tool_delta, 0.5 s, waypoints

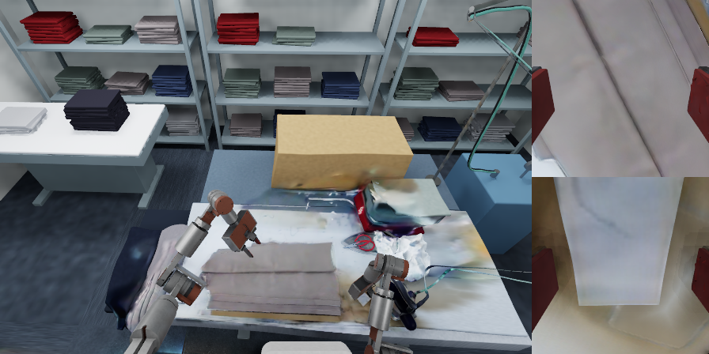R 410 1269 489, 0 100 1, -83 0 -56, 64. L -60 1067 599, 45 86 -23, -44 0 -90, 62. Camera 1291, -1 72 69, 100 1 0

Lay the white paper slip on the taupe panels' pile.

R499499505501500500499 L502501503500500501499
